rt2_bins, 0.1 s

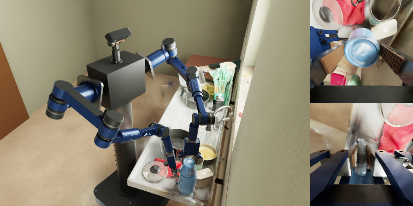R 439 -23 251, 20 11 -97, -67 74 -5, 17. L 492 28 345, -2 0 -100, 77 64 -1, 71. Base. Camera 947 -799 1397, -54 62 -56, 76 66 0

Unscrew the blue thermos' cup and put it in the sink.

0 128 128 128 128 128 128 221 128 128 128 128 128 128 50 128 128 128
